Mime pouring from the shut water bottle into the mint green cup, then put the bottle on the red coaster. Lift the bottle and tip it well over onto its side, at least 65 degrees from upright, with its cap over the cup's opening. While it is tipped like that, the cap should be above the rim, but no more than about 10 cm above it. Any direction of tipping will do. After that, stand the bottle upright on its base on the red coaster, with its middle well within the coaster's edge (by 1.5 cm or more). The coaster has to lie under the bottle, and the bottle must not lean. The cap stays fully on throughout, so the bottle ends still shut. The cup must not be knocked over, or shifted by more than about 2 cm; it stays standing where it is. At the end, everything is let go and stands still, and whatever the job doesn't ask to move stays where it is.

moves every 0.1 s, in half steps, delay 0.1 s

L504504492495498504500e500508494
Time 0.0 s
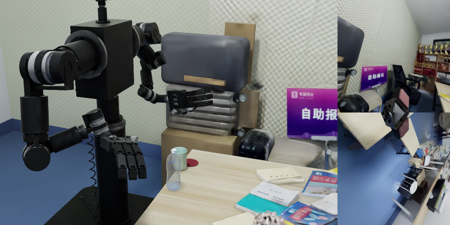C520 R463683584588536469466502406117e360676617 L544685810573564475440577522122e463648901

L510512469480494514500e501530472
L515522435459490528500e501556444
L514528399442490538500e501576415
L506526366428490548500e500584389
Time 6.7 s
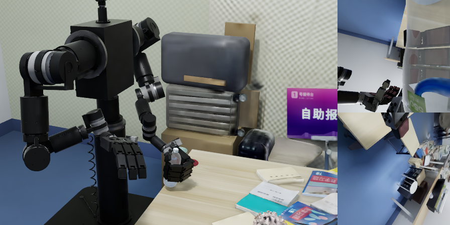C520 R463683584588536469466502406117e360676617 L500709652518439423487421560000e461667787

L522444526508502482500
L532438535510500479500
L533436539511498477500
L522462524504498488500
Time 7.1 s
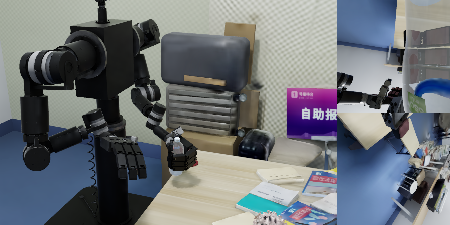C520 R463683584588536469466502406117e360676617 L504698657507443418476419554000e455671794

L506488506
hold
hold
L505506509502500495500e503504508
L519522529510500481500e513510525
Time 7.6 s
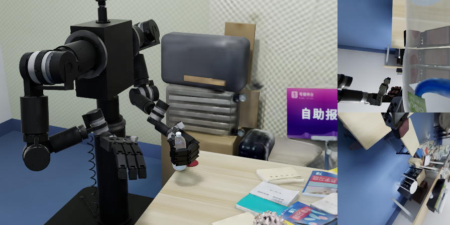C520 R463683584588536469466502406117e360676617 L505695659506444418473420553000e454672798

L537544555521502465500e526520548
L553556581530504449500e538524569
L562558601537506438500e544524586
L565554615539506431500e549522599
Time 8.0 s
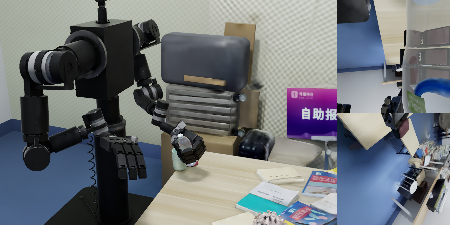C520 R463683584588536469466502406117e360676617 L514704673489461409449424539000e459675809

L563544622537508427500e552516609
L555534622535512428500e551508611
L542520617533512433500e546500609
L529512602529512438500e538492599
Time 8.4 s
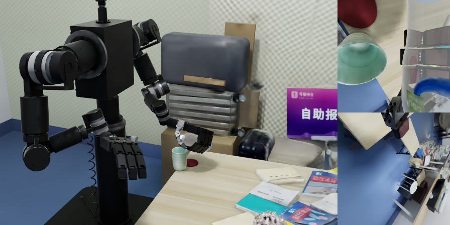C520 R463683584588536469466502406117e360676617 L527712698470498404417452527000e470678831

L516504584523512451500e531488585
L508502563519510463500e521488565
L503498537510508479500e512492538
L501500515504502492500e505496515
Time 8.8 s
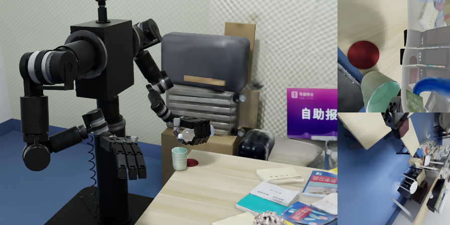C520 R463683584588536469466502406117e360676617 L530713714466523409407477529000e476676847

hold
hold
hold
hold
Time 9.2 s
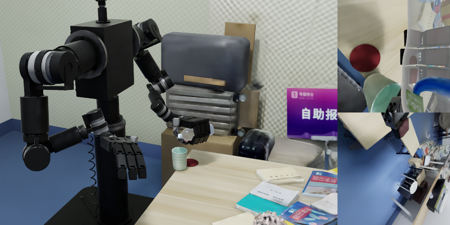C520 R463683584588536469466502406117e360676617 L530713715466525409407478529000e476676848

L503498497497500503500e504500499
L507492491489494510500e498502488
L515486482481488518500e488506472
L520480474473482525500e478510457
L528476471465478532500e469510445
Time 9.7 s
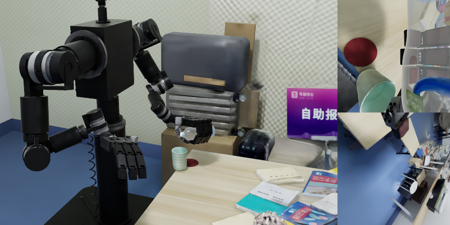C520 R463683584588536469466502406117e360676617 L532711712471511405408472525000e474677844

L531474474456474537500e464510436
L533474479452470539500e459506430
L531474486447468541500e454504425
L526478497444466539500e450498422
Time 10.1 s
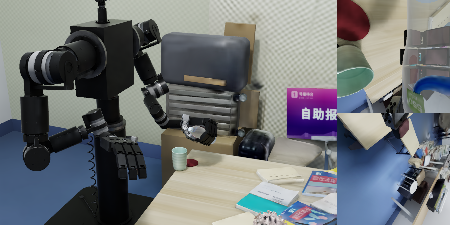C520 R463683584588536469466502406117e360676617 L539704708493471405414454520000e467678831

L520484508445466537500e448494421
L512492517446466532500e447490424
L503498526449466529500e449484425
L492504531455466527500e450482433
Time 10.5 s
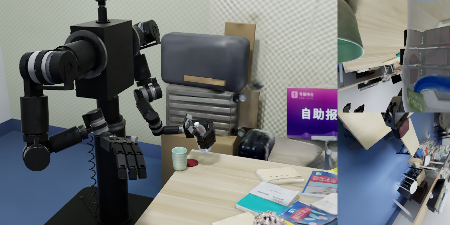C520 R463683584588536469466502406117e360676617 L544701711528436428423441522000e456677814

L484508533460468523500e455480440
L477508532464474517500e462480448
L475508526472478512500e468482458
L480506520482484509500e476486470
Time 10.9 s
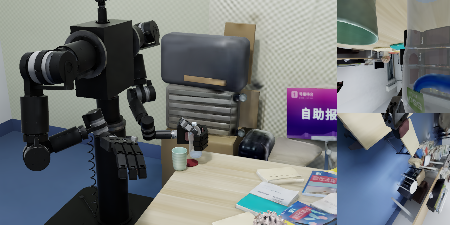C520 R463683584588536469466502406117e360676617 L540702718552425459427436525000e447673803

L487504511489492506500e484492485
L495502504e494496494
L498502501
hold
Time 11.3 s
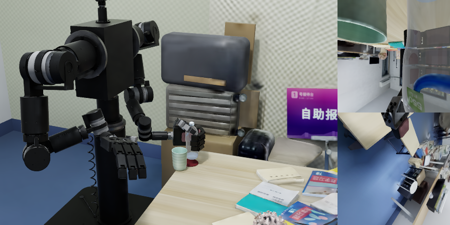C520 R463683584588536469466502406117e360676617 L538702720556424467428435525000e444671799

hold
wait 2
L499510498
L499520498
L500522500
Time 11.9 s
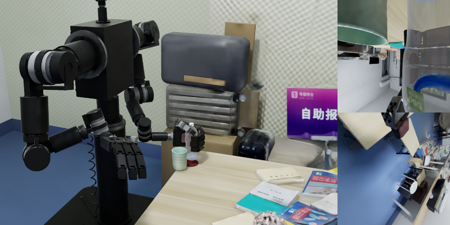C520 R463683584588536469466502406117e360676617 L538704720556424467428435525000e445671798

L500522500502498499500
L501516497
L501510497
L500506500500500500540e508504505
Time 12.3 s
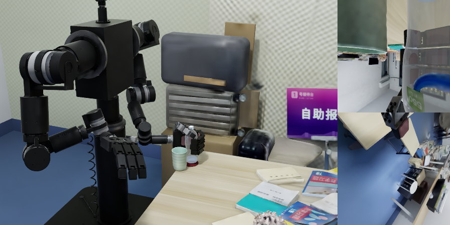C520 R463683584588536469466502406117e360676617 L538708720556424467427435524000e448670794

L500502500501500502540e507506508
L502498499500500500531
L500500500500500500514
hold
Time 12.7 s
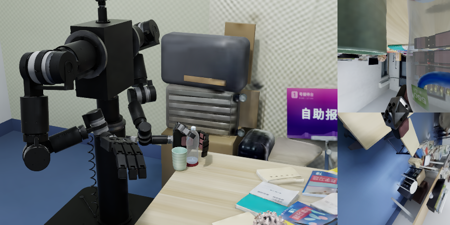C520 R463683584588536469466502406117e360676617 L538708720557425467428435524055e449670795

hold
hold
hold
hold
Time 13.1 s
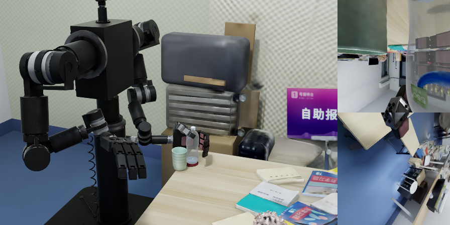C520 R463683584588536469466502406117e360676617 L538708720557425467428435524056e448671795

hold
L482488509500500500530
L463476516500500500530
L443462531498500501535
L430450541498500501525
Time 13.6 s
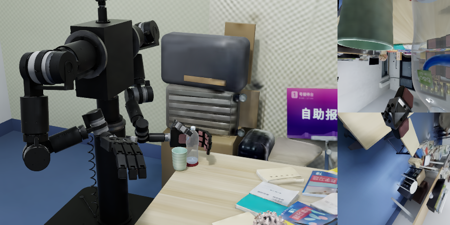C520 R463683584588536469466502406117e360676617 L533704722557425467428435524094e442672801

L430450549500500500515
L436452553500500500506e439500578
L440448562e441494583
L441442566
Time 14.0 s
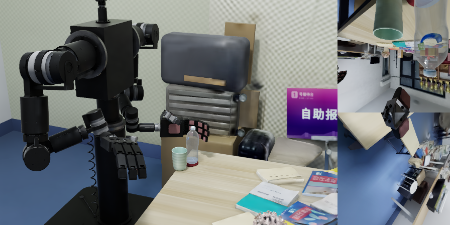C520 R463683584588536469466502406117e360676617 L519693732556424467428435524117e428672816

L466468540
L490496512
hold
hold
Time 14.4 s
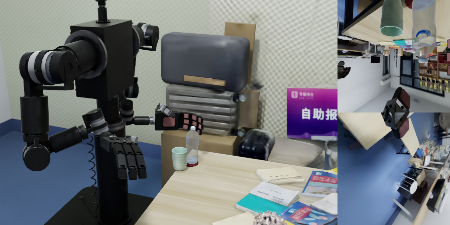C520 R463683584588536469466502406117e360676617 L513687739557425467428435524117e420670826

hold
hold
hold
hold
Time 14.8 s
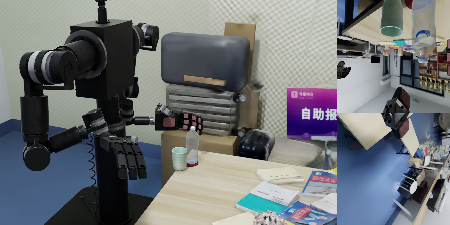C520 R463683584588536469466502406117e360676617 L513687739557425467428435524117e420670826

hold
hold
hold
hold
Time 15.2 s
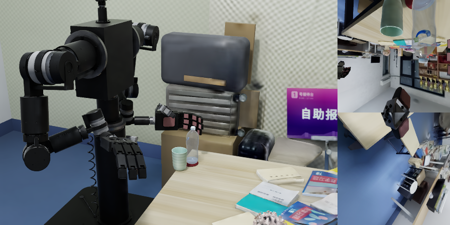C520 R463683584588536469466502406117e360676617 L513687739557425467428435524117e420670826

hold
hold
hold
hold
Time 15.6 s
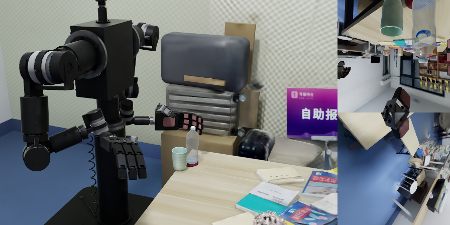C520 R463683584588536469466502406117e360676617 L513687739557425467428435524117e420670826

done
